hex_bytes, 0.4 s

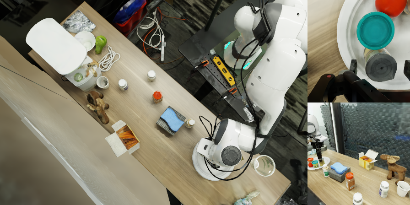R 261 1100 -37, 0 100 0, 30 0 -95, 66. Camera 1165, 0 98 19, 100 0 0

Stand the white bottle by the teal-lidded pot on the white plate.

6905D35D280E807820328
